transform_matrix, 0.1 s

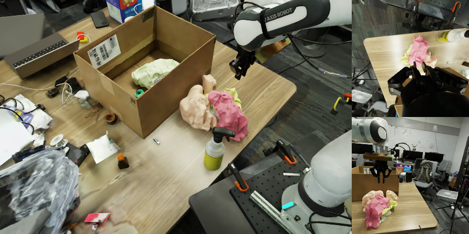R 446 -14 271, -1 0 -100, -25 97 0, 21. Camera -71 504 952, 53 -27 -81, -44 -90 0
matrix: -0.968 -0.249 -0.012 0.446 -0.249 0.969 0.001 -0.014 0.012 0.004 -1.000 0.271; gripper: 0.021

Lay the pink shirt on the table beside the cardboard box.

matrix: -0.955 -0.298 -0.004 0.417 -0.298 0.955 0.002 0.007 0.003 0.003 -1.000 0.239; gripper: 0.059
